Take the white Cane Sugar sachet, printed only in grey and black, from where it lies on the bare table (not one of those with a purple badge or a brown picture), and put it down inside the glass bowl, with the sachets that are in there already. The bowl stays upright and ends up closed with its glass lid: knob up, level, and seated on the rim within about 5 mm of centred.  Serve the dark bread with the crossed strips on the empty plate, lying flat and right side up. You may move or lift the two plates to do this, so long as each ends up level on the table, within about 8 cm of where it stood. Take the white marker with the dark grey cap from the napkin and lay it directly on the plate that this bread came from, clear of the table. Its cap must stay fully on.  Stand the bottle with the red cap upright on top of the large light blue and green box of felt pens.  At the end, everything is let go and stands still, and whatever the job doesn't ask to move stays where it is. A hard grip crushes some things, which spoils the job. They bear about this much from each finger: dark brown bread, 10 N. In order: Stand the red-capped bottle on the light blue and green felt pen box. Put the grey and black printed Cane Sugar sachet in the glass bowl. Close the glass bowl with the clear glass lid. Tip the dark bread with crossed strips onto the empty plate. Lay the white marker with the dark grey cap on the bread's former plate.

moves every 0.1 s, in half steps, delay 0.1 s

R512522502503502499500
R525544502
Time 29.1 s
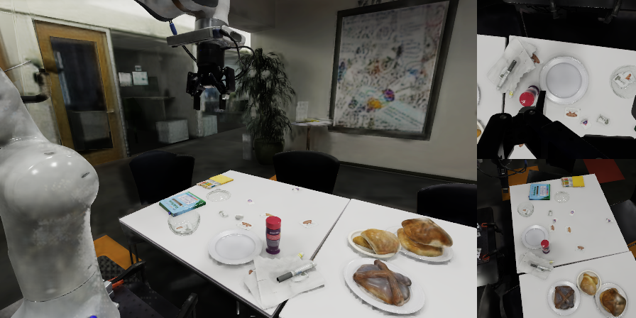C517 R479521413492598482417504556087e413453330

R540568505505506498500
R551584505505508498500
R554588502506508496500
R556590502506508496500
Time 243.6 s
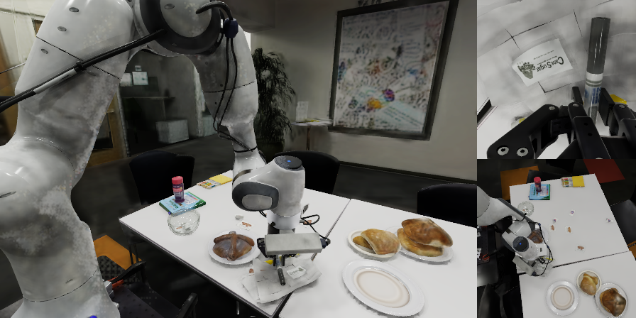C517 R526634400499598519400499500023e471477360

R497490501
R497490501
R498490499
R498490499
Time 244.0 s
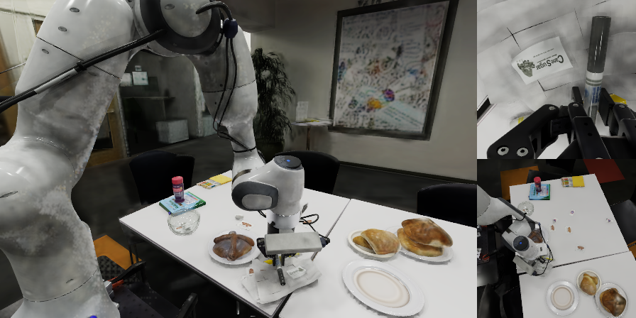C517 R526634400499598518400500499023e471477360

R499490497
R499492497
R499496497
hold
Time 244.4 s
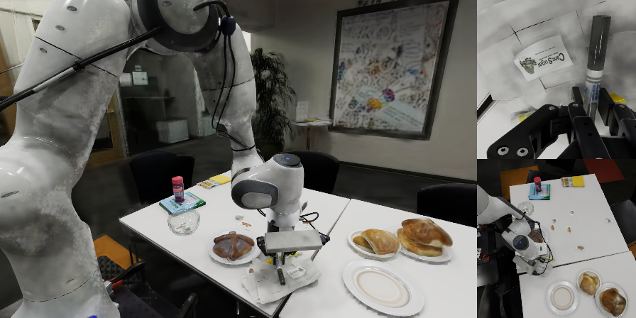C517 R526633400500598518400500498023e470476360

hold
hold
R500484500
R499466497
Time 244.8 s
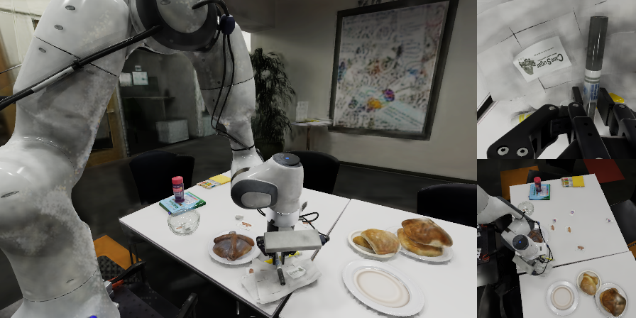C517 R525633400500598518400500499023e470475360

R499456489499512504476
R496450482500522506476
R493462477499534508479
R492476474499542510490
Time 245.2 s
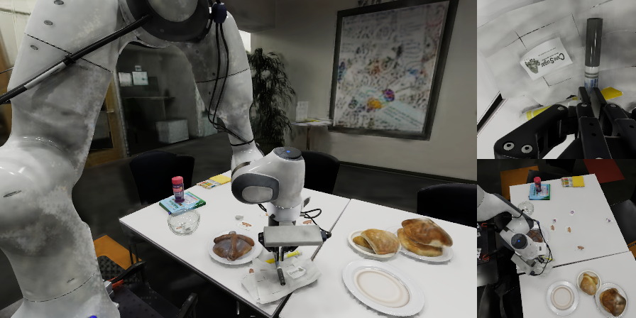C517 R526628398501598517400500506005e467472360

R490488473499548510500
R491496476501550511500
R493500478501552511500
R495500477501552511500
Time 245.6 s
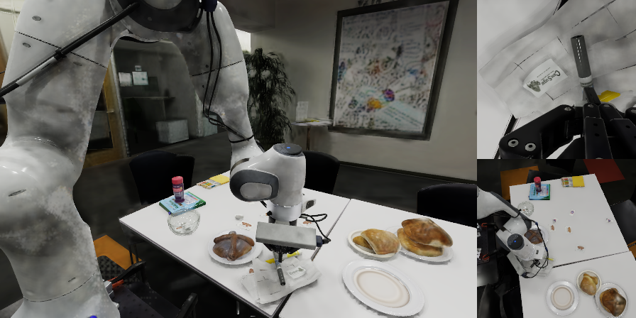C517 R526626393501599516404496529000e464470359

R495498477501554511500
R494498479502554511500
R494496479502554511500
R496496480502552511500
